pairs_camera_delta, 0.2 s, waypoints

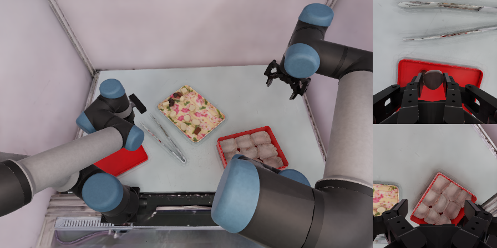R 337 -120 809, 3 53 84, 72 57 -39, 85. L -240 28 1001, 4 51 86, 62 66 -42, 30. Camera 960, -4 -51 -86

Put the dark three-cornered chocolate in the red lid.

L: position x=-50 y=+43 z=-3 rotation rx=+0.2 ry=+0.0 rz=+0.1 grip=-30
